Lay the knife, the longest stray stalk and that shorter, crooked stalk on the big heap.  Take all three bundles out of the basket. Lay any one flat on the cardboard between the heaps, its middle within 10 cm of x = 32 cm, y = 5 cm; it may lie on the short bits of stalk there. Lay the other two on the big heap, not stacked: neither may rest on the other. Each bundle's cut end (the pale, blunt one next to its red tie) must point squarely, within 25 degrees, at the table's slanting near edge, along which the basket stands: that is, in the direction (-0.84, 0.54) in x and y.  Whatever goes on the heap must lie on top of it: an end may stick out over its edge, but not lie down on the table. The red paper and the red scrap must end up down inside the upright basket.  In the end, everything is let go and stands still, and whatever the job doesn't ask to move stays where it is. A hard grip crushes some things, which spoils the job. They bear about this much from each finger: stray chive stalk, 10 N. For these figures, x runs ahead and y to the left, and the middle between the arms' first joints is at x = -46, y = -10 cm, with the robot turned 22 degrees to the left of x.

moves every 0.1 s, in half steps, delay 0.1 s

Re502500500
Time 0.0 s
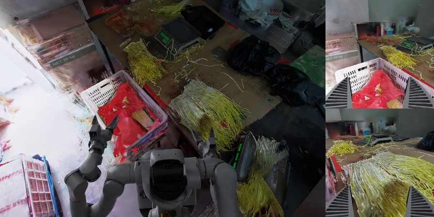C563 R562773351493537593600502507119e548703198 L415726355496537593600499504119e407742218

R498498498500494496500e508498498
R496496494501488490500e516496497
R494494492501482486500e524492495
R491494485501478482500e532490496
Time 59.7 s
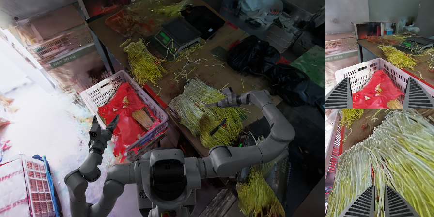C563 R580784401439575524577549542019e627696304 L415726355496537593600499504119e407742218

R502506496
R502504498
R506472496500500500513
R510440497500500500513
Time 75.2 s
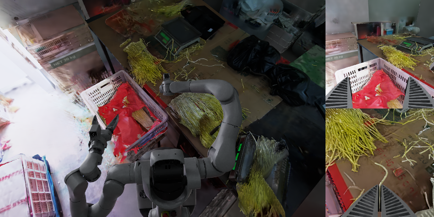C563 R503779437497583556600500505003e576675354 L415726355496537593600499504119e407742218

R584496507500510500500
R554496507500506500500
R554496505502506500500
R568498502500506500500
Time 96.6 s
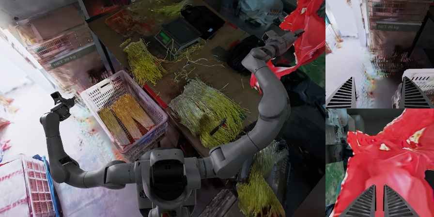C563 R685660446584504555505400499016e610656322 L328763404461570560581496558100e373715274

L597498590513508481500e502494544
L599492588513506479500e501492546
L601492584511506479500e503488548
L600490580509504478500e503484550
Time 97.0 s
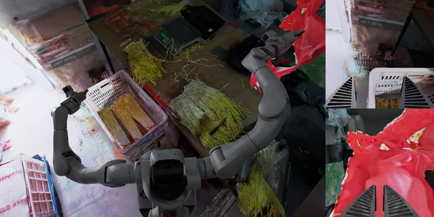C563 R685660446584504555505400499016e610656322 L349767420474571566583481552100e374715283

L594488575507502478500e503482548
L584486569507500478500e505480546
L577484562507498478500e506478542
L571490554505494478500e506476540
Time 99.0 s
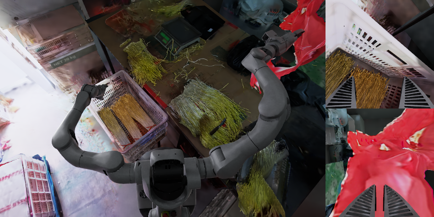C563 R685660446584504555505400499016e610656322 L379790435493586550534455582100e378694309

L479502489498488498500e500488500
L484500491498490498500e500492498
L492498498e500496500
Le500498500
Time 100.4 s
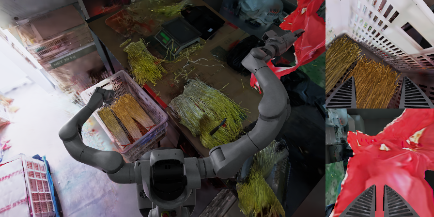C563 R685660446584504555505400499016e610656322 L394811432489590542533464587101e385696322

L667608489496530528500e600528604
L649590484502532532500e611524594
L627566485506534532500e614520579
L605540492510534531500e609516562
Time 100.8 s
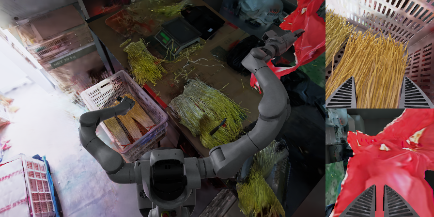C563 R685660446584504555505400499016e610656322 L421834427478588542555476580101e403701341

L580520499513532527500e596512545
L560508501513526521500e574508530
L542498506509516513500e547504517
L526496505504508504500e522500507
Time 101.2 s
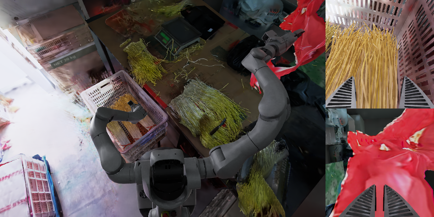C563 R685660446584504555505400499016e610656322 L433839425471581552572482567101e420704349

L512496503
L506498502
L506500500
L506500498
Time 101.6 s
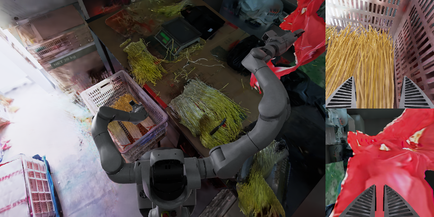C563 R685660446584504555505400499016e610656322 L435838426472580553573482566101e422704350

L506500498
L504500500
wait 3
L500512502e504510500
L500544504e516536501
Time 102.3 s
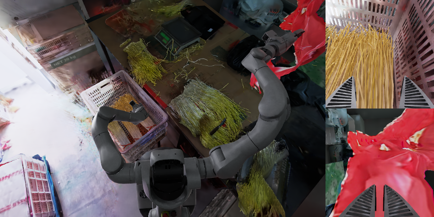C563 R685660446584504555505400499016e610656322 L435839426472580554574482565101e423705350

L500582502e528568498
L500606494e537584492
L501604484e535582488
L501576482e525558489
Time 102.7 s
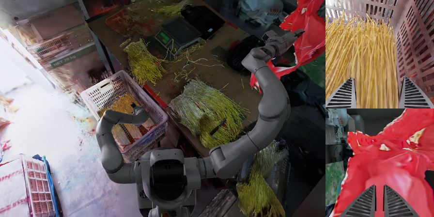C563 R685660446584504555505400499016e610656322 L435850428472579554574482564101e427714349

L500500500500500500500
L500500500500500500500
L492502506
L498496504
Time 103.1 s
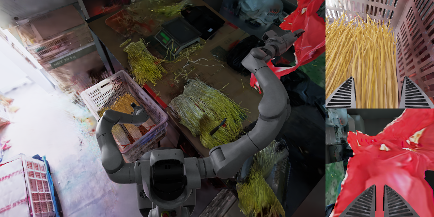C563 R685660446584504555505400499016e610656322 L435850428472579555574482565102e427714349

L500496500
hold
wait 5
L501498490496500502507
L501496478492500502507
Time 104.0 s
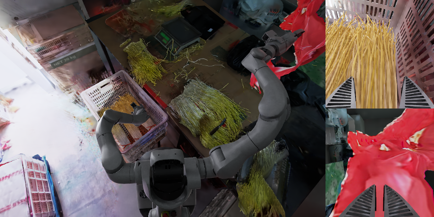C563 R685660446584504555505400499016e610656322 L435849428471579554574482565103e427713350

L504496472490500501512
L502498470490498503509e486496497
L501500482494500502505e486504495
L501516488
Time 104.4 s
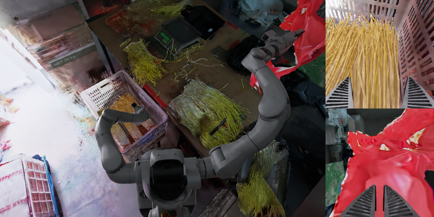C563 R685660446584504555505400499016e610656322 L436847424470581550573486567115e426712350

L498524492
L500524496
L504520496
L506518498
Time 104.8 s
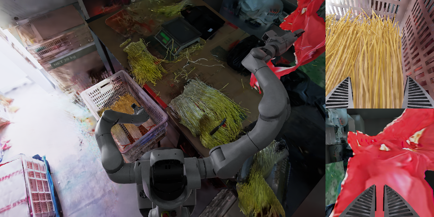C563 R685660446584504555505400499016e610656322 L435851423470582549573487567115e425714349

L506518498
L504518498
L504516498
L504514498
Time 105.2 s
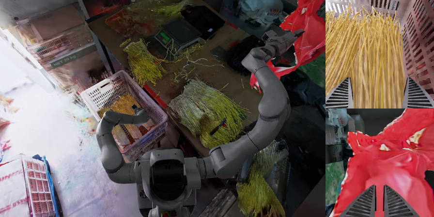C563 R685660446584504555505400499016e610656322 L435853423470582549574487567115e426716349

L504512498e498518494
L504510498e496516494
L496514494
L498512496
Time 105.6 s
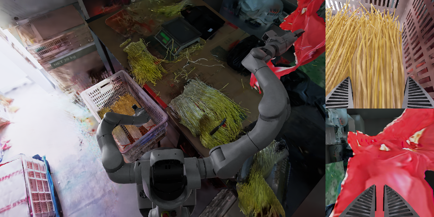C563 R685660446584504555505400499016e610656322 L436855423470582549574487566115e426718348

L502510500
L504508500
L504508500
L504508500
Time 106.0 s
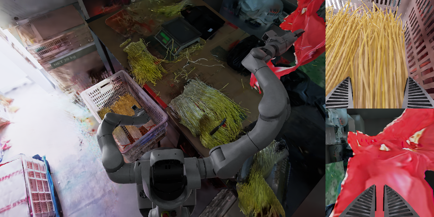C563 R685660446584504555505400499016e610656322 L435857423470582549573487567115e426719348

L506508500
L506508500
L506508500
L504508500
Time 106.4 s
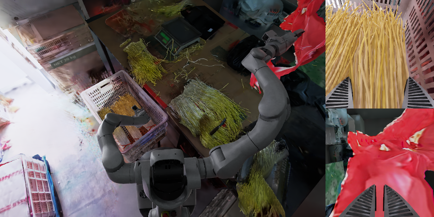C563 R685660446584504555505400499016e610656322 L435858423470582549573487567115e427720348

L504508500
L504508500
L506508500
L506506500
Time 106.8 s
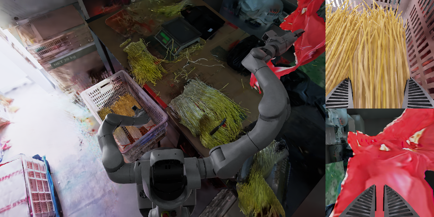C563 R685660446584504555505400499016e610656322 L435859423470582549573487567115e427721348

L504504498
L504504498
L504502500
hold
hold
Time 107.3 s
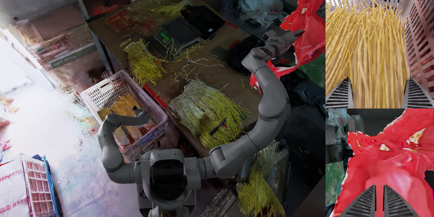C563 R685660446584504555505400499016e610656322 L436859423470582549574487566115e428721348

hold
hold
L500500500500500500460
L500500500500500500460
L500500500500500500460
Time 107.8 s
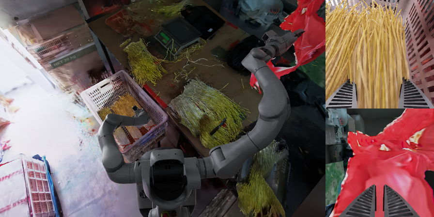C563 R685660446584504555505400499016e610656322 L436859423470582549574487566088e428721348

L498500498500498502460
L498500498500498502460
L498500500500500500460
L498500500500500500460
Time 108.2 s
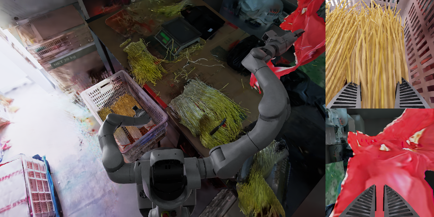C563 R685660446584504555505400499016e610656322 L436859423470582549574487566077e428722348

hold
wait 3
L496494502e496494502
L491478512496504502490e488476505
L485452523494510502490e473450509
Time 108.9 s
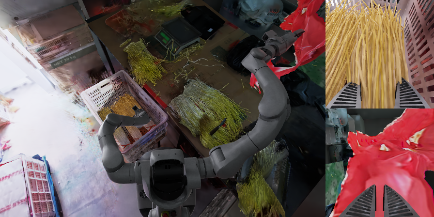C563 R685660446584504555505400499016e610656322 L436859422470582548574488566077e427720348

L478420537494514502490e459422508
L473390545494516502490e450400503
L470368542494520504490e442382495
L468350534492524504490e437370482
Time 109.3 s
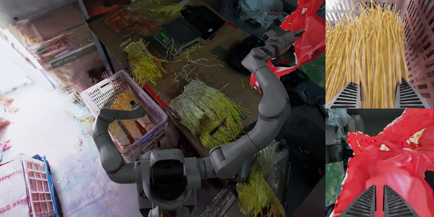C563 R685660446584504555505400499016e610656322 L432845426473585545581494559077e420705348

L469336518492524504490e434364466
L474326503492526504490e433364450
L479326485492528504490e434370434
L485328473494530504490e436382420
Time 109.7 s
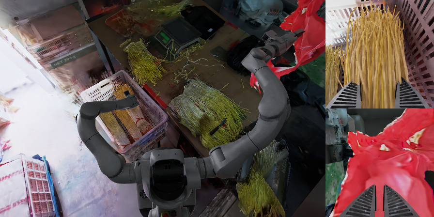C563 R685660446584504555505400499016e610656322 L426817424478589541590502544077e407681341

L492336461496530506490e441398413
L499350454498530506490e447414409
L503368450500528504490e453432409
L507386454502526504490e461448416
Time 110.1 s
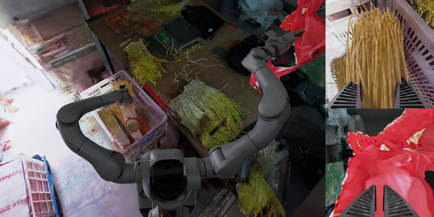C563 R685660446584504555505400499016e610656322 L424789413483590539597508524077e397663326

L508404464502524504490e470464430
L507428474504518504490e477476447
L503456486504510502490e486488467
L502478498e495494486
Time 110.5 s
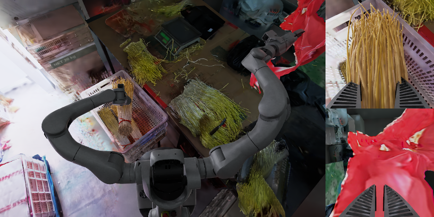C563 R685660446584504555505400499016e610656322 L426774405486590541599510511077e391656314

L502488504
L502494506
L502496504
L502496504
L502496504
L502496504
L502496502
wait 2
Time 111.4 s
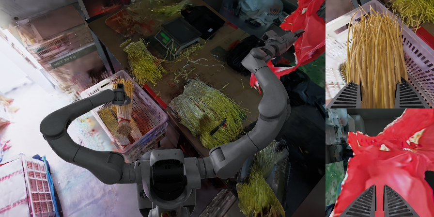C563 R685660446584504555505400499016e610656322 L426772405486590542599511510077e390655312

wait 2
L504496508500502502490e506498506
L510488531504506506490e517492519
L521480559507514510490e534486536
L543474585511522513490e551484553
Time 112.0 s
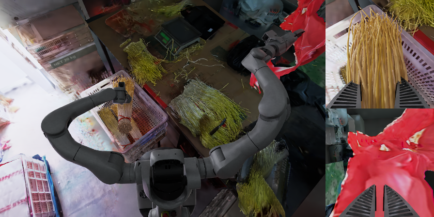C563 R685660446584504555505400499016e610656322 L428769409486588544599513506076e392654314

L578468603513528515490e570486568
L628468613515536513460e589494583
L690474613514544509460e607504590
L500500500500500500460
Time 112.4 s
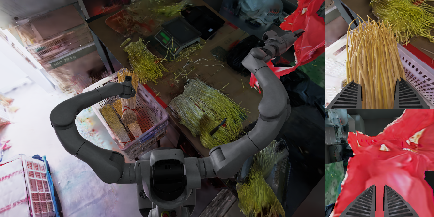C563 R685660446584504555505400499016e610656322 L434765420484585551598521496073e399652321

L500500500500500500460
L511494511
hold
L496502500
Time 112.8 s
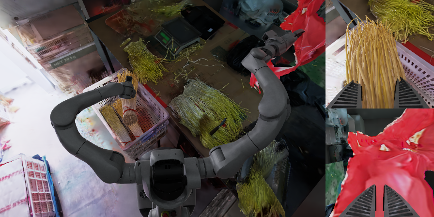C563 R685660446584504555505400499016e610656322 L435765420485585550598521495073e399652321

hold
L492488502502500500490e491500489
L484458501510502497490e464500460
L480418501522504493490e436506422
L484398497529506490490e425516402
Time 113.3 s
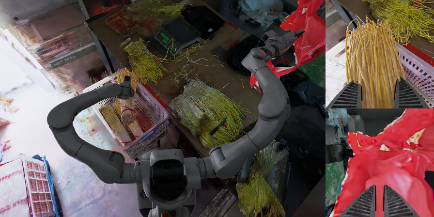C563 R685660446584504555505400499016e610656322 L432760420486583554598520495073e396652316

L492400496529506488490e431524404
L500428496521506491490e454522431
L504464498510504495490e480512469
L504490498
